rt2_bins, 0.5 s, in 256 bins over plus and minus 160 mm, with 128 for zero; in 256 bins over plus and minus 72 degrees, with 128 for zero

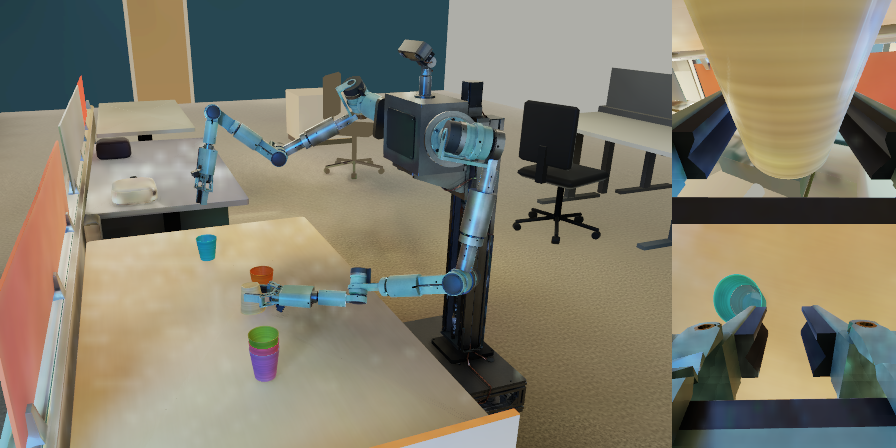R 736 -432 204, 22 17 -96, 29 -95 -10, 25. L 678 128 71, 90 -44 1, 44 89 9, 63. Base. Head 0 51. Camera 973 1741 884, -32 -88 -34, -94 34 0

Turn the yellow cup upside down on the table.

0 128 128 128 128 128 128 166 129 128 118 119 132 128 54 128 128 128 128 128
